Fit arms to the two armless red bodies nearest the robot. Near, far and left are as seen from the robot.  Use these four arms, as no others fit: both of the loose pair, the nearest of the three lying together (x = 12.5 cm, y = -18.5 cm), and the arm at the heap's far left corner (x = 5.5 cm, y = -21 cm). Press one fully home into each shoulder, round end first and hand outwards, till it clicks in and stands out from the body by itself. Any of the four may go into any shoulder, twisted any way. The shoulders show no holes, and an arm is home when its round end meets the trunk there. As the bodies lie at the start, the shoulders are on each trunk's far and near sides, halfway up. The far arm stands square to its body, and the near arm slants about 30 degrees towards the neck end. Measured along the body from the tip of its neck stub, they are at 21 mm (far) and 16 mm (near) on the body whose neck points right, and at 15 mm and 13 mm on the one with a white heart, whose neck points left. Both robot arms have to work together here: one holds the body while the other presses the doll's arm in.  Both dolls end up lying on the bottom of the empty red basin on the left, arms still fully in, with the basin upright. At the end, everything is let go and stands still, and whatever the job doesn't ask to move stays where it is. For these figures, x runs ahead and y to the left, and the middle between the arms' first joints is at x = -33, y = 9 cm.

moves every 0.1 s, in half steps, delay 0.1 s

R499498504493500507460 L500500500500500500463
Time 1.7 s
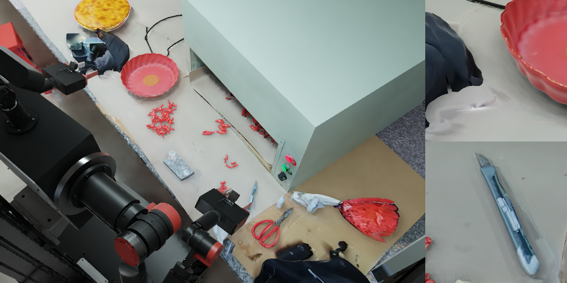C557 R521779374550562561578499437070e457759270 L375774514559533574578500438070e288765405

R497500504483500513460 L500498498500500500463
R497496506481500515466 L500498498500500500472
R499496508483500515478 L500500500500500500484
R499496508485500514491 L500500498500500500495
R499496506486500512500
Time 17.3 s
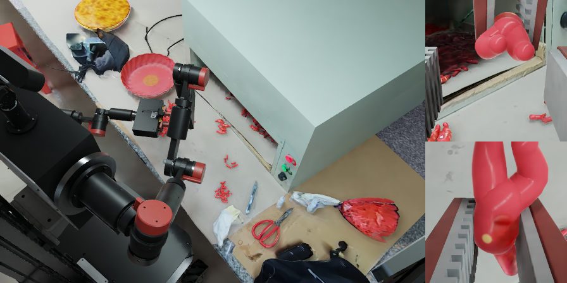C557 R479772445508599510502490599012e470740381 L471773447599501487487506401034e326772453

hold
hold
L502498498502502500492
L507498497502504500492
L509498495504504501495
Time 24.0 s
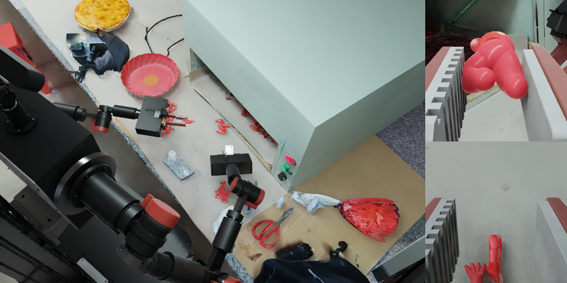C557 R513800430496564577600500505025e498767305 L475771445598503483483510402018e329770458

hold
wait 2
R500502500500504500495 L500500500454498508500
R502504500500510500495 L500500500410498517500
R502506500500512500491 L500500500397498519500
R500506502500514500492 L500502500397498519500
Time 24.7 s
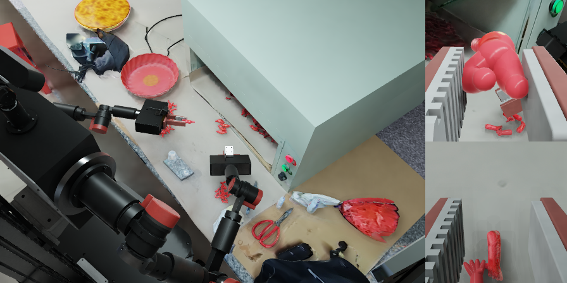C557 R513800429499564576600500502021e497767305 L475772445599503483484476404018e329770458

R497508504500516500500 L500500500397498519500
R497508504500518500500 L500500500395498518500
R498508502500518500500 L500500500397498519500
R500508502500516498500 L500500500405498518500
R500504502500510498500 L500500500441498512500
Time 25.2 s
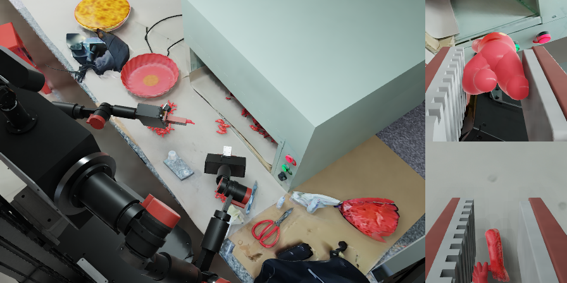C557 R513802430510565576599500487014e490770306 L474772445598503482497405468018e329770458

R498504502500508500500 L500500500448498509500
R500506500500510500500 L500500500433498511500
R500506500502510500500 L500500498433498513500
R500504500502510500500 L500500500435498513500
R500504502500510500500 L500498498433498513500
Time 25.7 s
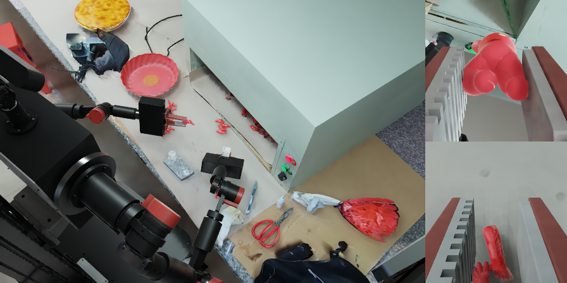C557 R513804430518564575597500477014e485771307 L474772446598504483510407535018e330771453

R500506502500510500500 L500498498433498511500
R500504502500506500500 L500500498458500507500
R500502500 L500500500452500508500
R500504500 L500500500427498514500
R500504500 L500500500435498513500e512506443
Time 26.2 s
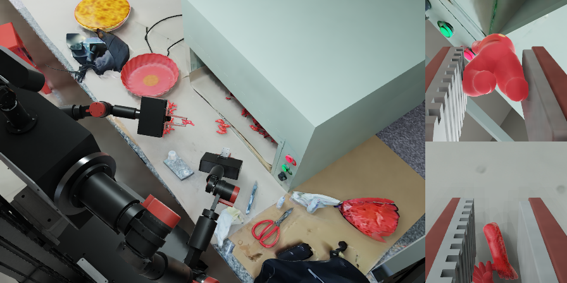C557 R513805430521564574596500473014e481772308 L474772446598503482516442580018e331773445

R500502500 L500500498435498511500
R500504500 L500500500421498512500
R500504500 L500500498435498511500
L500498500473500505500
hold
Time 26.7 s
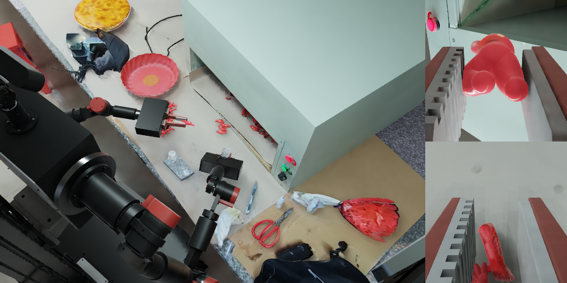C557 R514805430522564574596500472014e481772307 L474772445598503482518499598018e334773433

hold
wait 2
R500502500
R498506500
R498506500
R500506500
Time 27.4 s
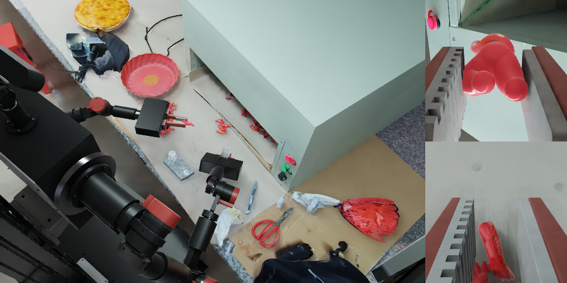C557 R513806430522564574596500472014e481772307 L475772445598503482518500598018e334773433

R500506500
R500506500
R500506500
R500504500
R500504500
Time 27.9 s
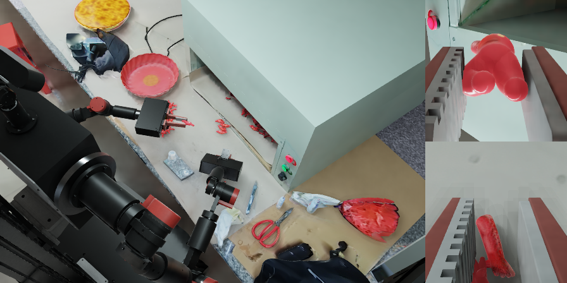C557 R514807430522564574596500472014e481772307 L475772445598503482518500598018e334773433

R500506500
R498508500
R500506500
R500504500
R500506498
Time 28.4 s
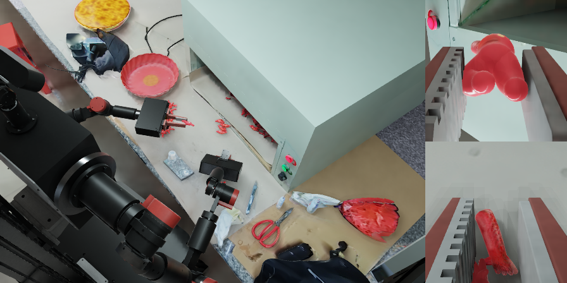C557 R514808431522564574596500471014e480773307 L475772445598503482518500598018e334773433

R500500500
R500500500
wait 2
R500500500
R500498500
R500498500500500500495
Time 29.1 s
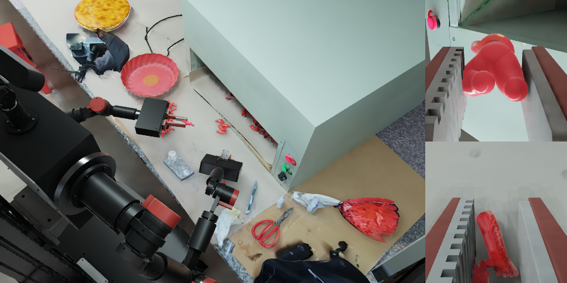C557 R513808431522563574596500472014e480773307 L475772445598503482518500598018e334773433

R500500500500500500495
R500500500500500500495
R500500500500500500495
R500500500500500500495
hold
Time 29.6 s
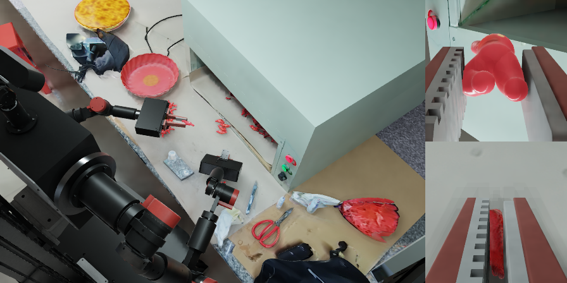C557 R513808431522564574596500472004e480773307 L475772445598503482518500598018e334773433

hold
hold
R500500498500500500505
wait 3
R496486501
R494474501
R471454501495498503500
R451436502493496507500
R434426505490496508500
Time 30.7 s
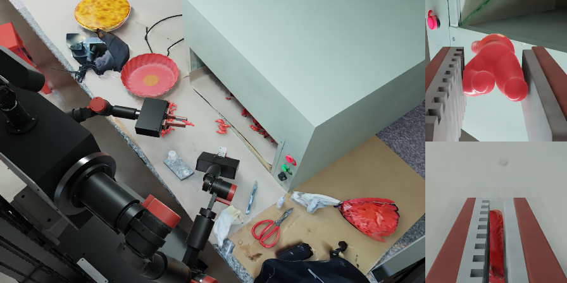C557 R508802430520566572596501473004e480773310 L475772445598503482518500598018e334773433

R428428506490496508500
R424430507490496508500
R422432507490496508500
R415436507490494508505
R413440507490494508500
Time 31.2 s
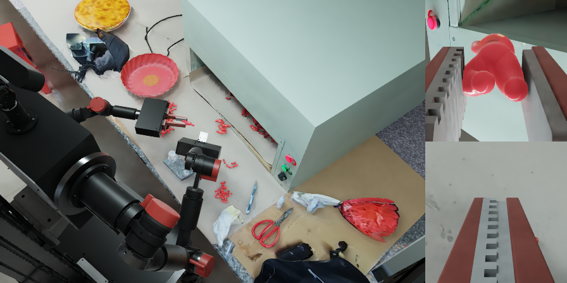C557 R489784431511574566597506476000e477773326 L475772445598503482518500598018e334773433

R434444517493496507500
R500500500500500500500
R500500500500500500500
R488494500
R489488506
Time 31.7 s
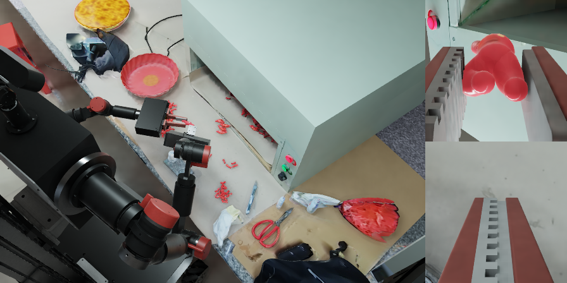C557 R479777432508577563597509478000e474771337 L475772445598503482518500598018e334773433

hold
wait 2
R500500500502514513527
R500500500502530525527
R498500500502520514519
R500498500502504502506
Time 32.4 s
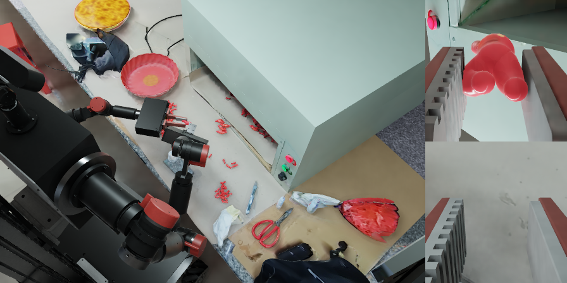C557 R479776433507577563592518467023e471771339 L475772445598503482518500598018e334773433

R500500500
hold
hold
R502502502e506500501
R509508506501504494500e521500494
R519516507502510488500e539500487
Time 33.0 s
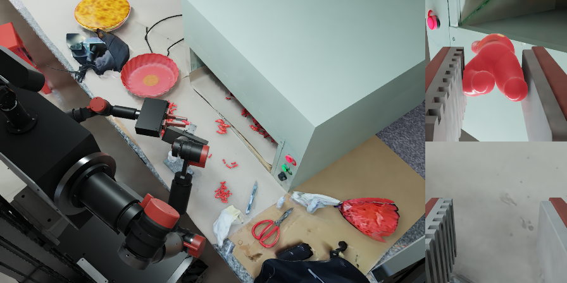C557 R479777433508577563592519465027e472771338 L475772445598503482518500598018e334773433

R527526509503512484500e556498479
R533534508503512482500e570494474
R536544502505514481500e577490469
R540552495505512481500e578486463
R543558487505510483500e576482461
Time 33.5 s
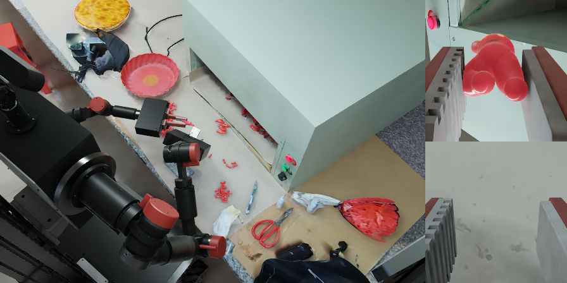C557 R486786434526572564589508455027e487770331 L475772445598503482518500598018e334773433

R542558481504508487500e570480461
R538554478502506488500e557480465
R530544481501504492500e543482475
R519526487e525488482
R509510494e510496492
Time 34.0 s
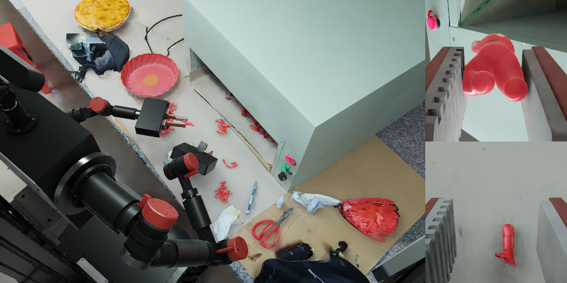C557 R495799430537567564586501450027e502765323 L475772445598503482518500598018e334773433

hold
hold
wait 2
R502506502500500500495
R503510505500500500495
R503510505500500500491
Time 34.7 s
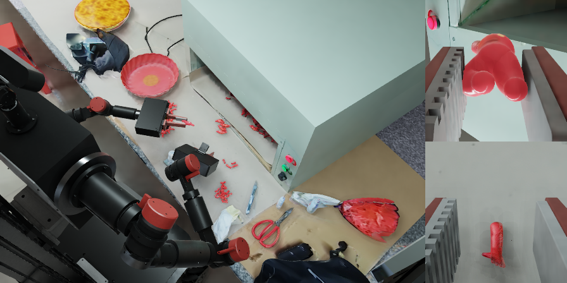C557 R496800430537567564586500450023e503765322 L475772445598503482518500598018e334773433

R503508507500500500491
R501506504500500500494
R502506502
R502508502
R502508502
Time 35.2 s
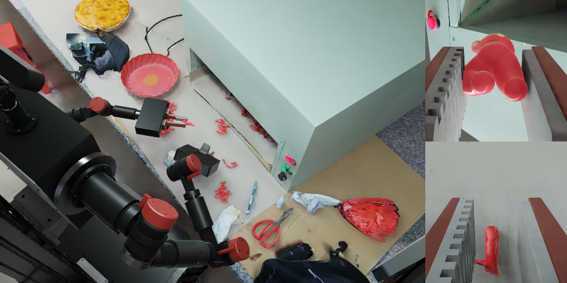C557 R497802431537567564586500449014e503765322 L475772445598503482518500598018e334773433

R502506502
R502506502
R500506502e489506494
R500504502e489506494
R500504502
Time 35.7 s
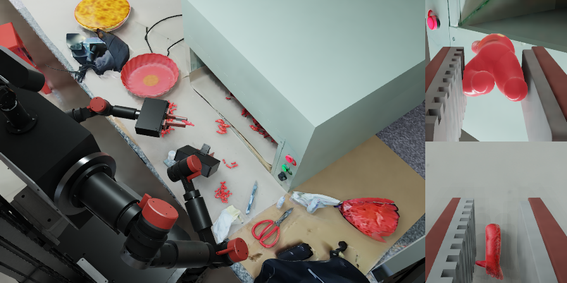C557 R497804431537567564586500449014e502766322 L475772445598503482518500598018e334773433

R504504503500498500500
R502504502
R500506502
R500506500
R500506500
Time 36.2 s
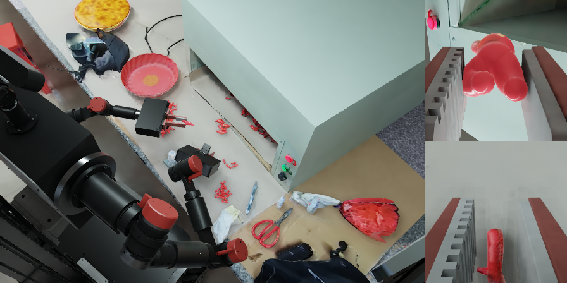C557 R497805432537567565587501450014e502766322 L475772445598503482518500598018e334773433

R500506500
R500504500
hold
Re490504496
Re492504497
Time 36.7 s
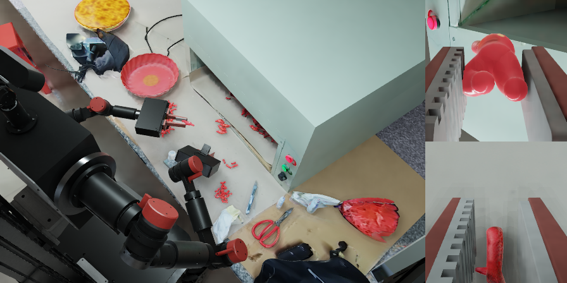C557 R497806432537567565587501450014e502766321 L475772445598503482518500598018e334773433

hold
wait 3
R498502500
R498504502
R498506502
R498504500
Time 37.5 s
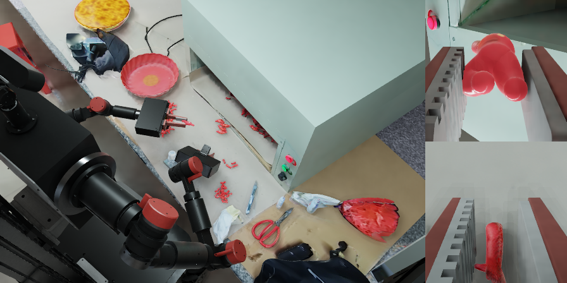C557 R497807432537567565587500450014e501766321 L475772445598503482518500598018e334773433

R500504500
R500506500
R500506500
R500506500
hold
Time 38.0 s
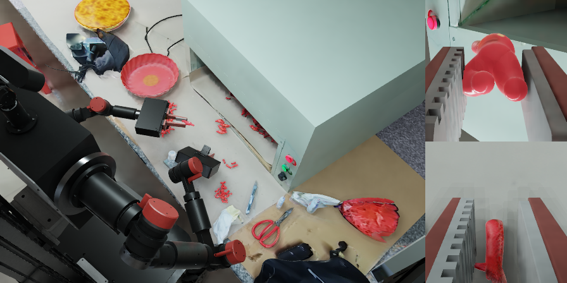C557 R497808432537567565587500450014e500767321 L475772445598503482518500598018e334773433

R500504500
R500506500
R500506500
R500506500
R500500500
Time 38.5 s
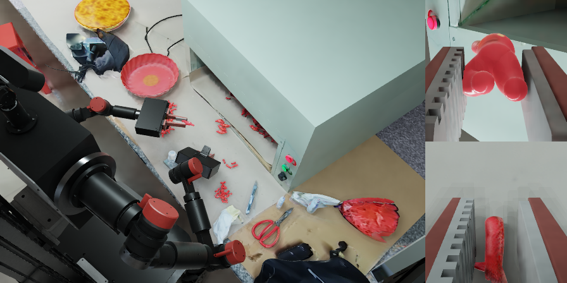C557 R497809433537566565587500450014e500767320 L475772445598503482518500598018e334773433

R500500500
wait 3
R500500500
R500500500500500500495
R500500500500500500495
R500500500500500500495
R498502500500500500495
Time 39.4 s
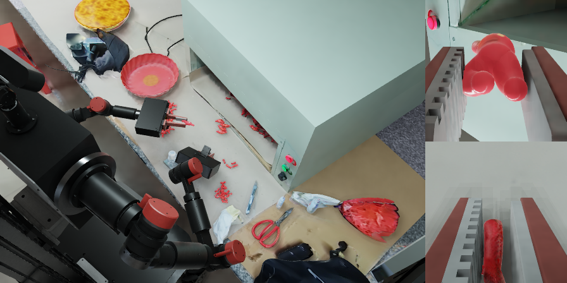C557 R498809433537566565587500450007e500767320 L475772445598503482518500598018e334773433

R500500500500500500495
hold
hold
hold
R500500500500500500505
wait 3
R498486500
R496472499500498502500
R480446500499488504500
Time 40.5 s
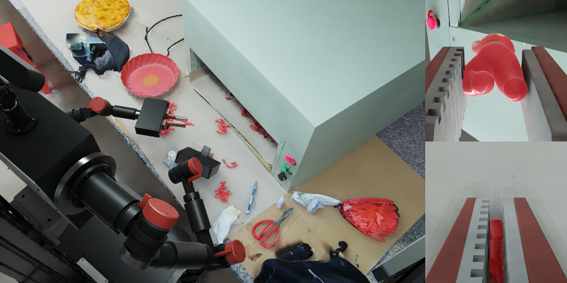C557 R497808432536567565587501450004e501766321 L475772445598503482518500598018e334773433

R463422502499480506500
R453412502499478508500
R449410503499476508500
R443414502498474510500
R437418501498472510500
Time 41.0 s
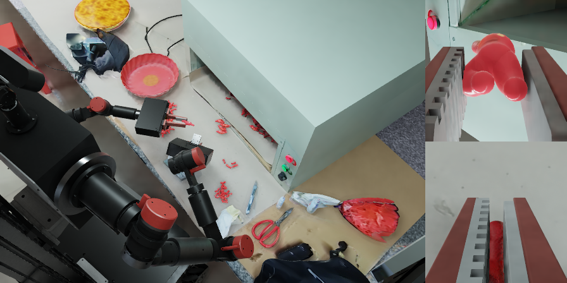C557 R485787432519570569595506468004e506762327 L475772445598503482518500598018e334773433

R451428514499478506500
R465436524499486504500
R485456528500494502500
R497474526
R502490514
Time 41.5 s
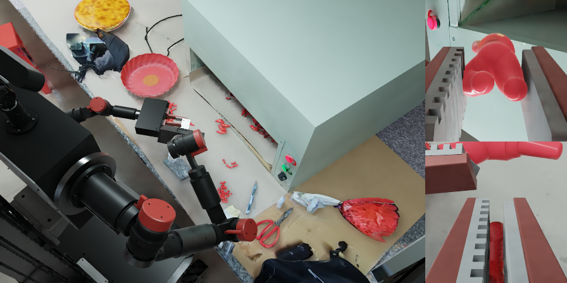C557 R476772437506572570598510482004e509757339 L475772445598503482518500598018e334773433

R501496504
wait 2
R502500502
R503500505
R503500505
R503500507
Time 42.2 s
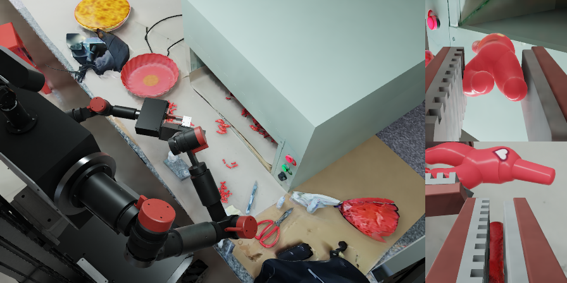C557 R476771438506572569598510481004e509756341 L475772445598503482518500598018e334773433

R503498507
hold
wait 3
R500500502
R499500504
R501500506
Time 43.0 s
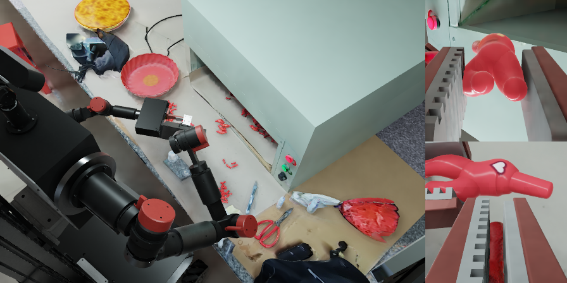C557 R477771439506572569598510481004e509756342 L475772445598503482518500598018e334773433

R501500506
R501500506
R501500506
R501502506
R501502504
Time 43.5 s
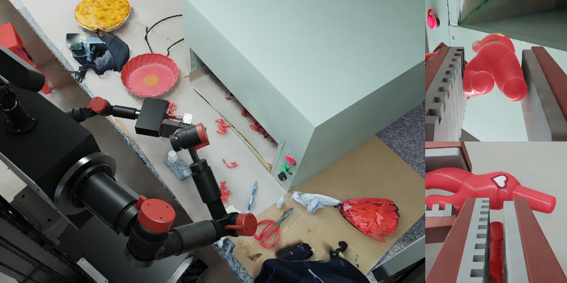C557 R477771441506572570598510481004e509756342 L474772445598503482518500598018e334773433

R501500504
R501500506
R501500506
R501500506
R501500506
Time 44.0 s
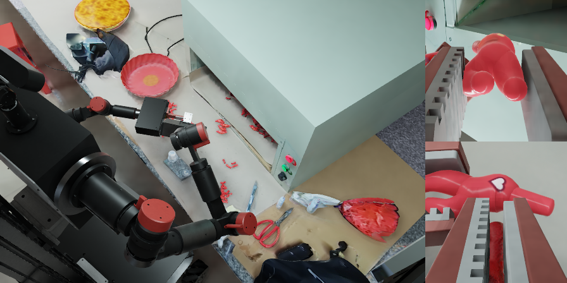C557 R477771442506572569598510482004e509756343 L474772446598503483517500598018e334773433

R501500506
R501500506
R501500506
R501500506
R503502507
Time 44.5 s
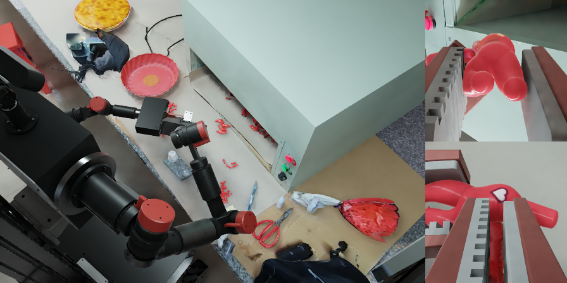C557 R477771443506572569598510482004e509755344 L474772446598503483517499598018e335773433

R503502507
R501500504
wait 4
R500498498
R501498494
R501500496500500500514
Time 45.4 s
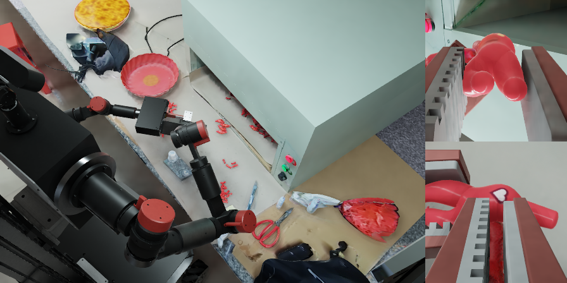C557 R477772444506572569598510482004e509755344 L474772447598503483517499599018e334773433

R500500500500500500509
hold
hold
hold
hold
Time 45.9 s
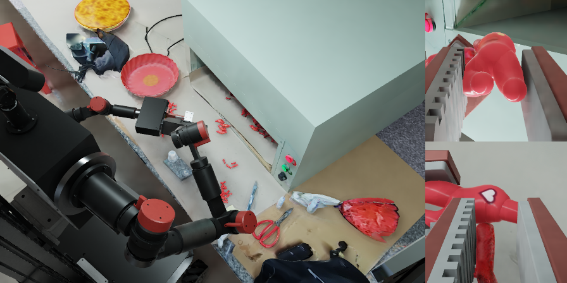C557 R478772443506572569598509481013e509755344 L474772446598503483517499598018e334773433

hold
R498486486
R497474473
R506470468495506495514
R518470469490512490514
R527470472487518483506
R531470473481522478500
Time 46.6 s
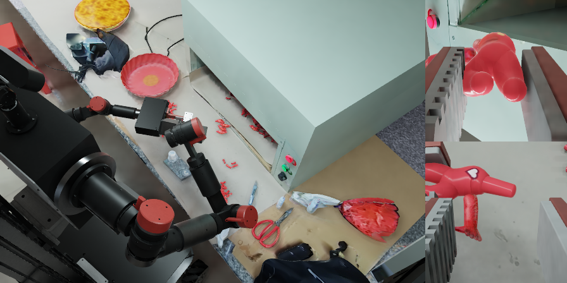C557 R480765437514575565597503475027e509752349 L474771445598503482518500598018e334773433

R528472477481520478500e470474568
R528476481485518481500e466482555
R514488488505548515500
R502496498529576546500
R498502500519546532500
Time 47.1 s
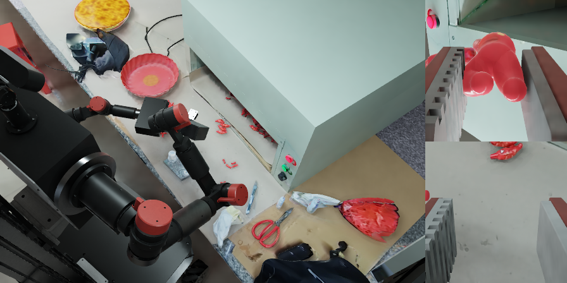C557 R486759432534578552583501444027e502748362 L474771445598503482518500598018e334773433

R498502498505510507500e482514497
Re490506498
hold
hold
hold
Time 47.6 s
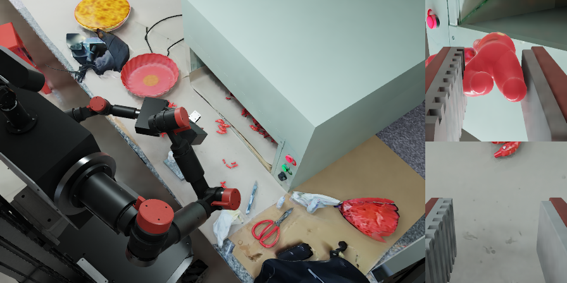C557 R486760432534578552575511434027e497753361 L474771445598503482518500598018e334773433

R507512495498506502500e499506494
R527548482496522501500e496520477
R549588462494542499500e492538452
R564618438491554494500e485550434
R567628418492556488500e481552422
R563622406495552485500e482548416
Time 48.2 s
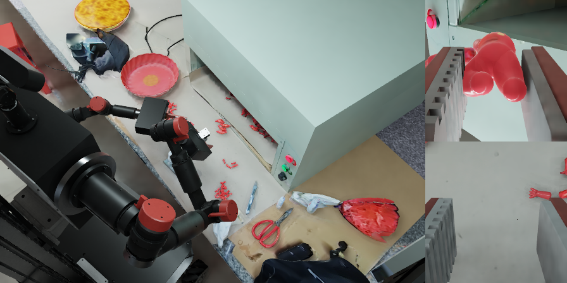C557 R497779422550579535549507413027e494760351 L474771445598503482518500598018e334773433

R553606404495544481500e482540420
R539578417497532481500e483530436
R522544447498518487500e489516459
R508516479499508496500e495506485
R501504496
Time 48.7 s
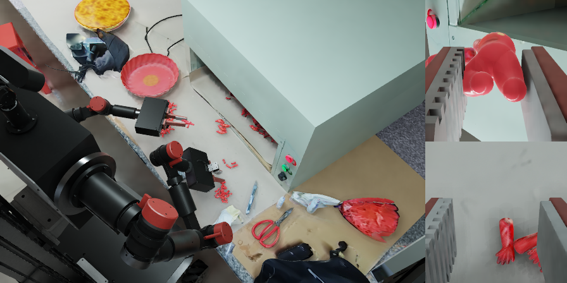C557 R507800403568572515521500402027e491768335 L474771445598503482518500598018e334773434

hold
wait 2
R502502500500494500495 L500500498544500492500
R504504501500488500495 L500500500588502483500
R504506499500484500491 L500502502598502483500
R504506501500484500492 L500502502598502483500
